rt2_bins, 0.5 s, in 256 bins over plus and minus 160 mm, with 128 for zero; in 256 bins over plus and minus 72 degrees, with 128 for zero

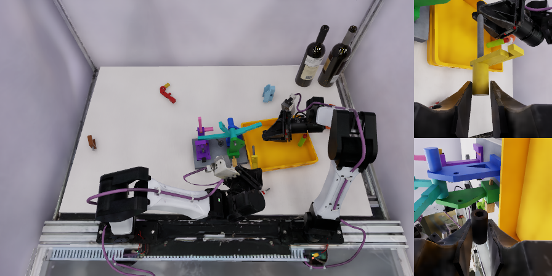R 331 -178 94, 14 95 -29, 1 -30 -95, 18. L 165 -119 149, 91 -31 -29, 4 -60 80, 18. Camera -170 12 970, 49 3 -87, 1 -100 -3

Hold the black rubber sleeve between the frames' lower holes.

0 124 153 128 129 128 129 255 131 136 101 138 125 133 255
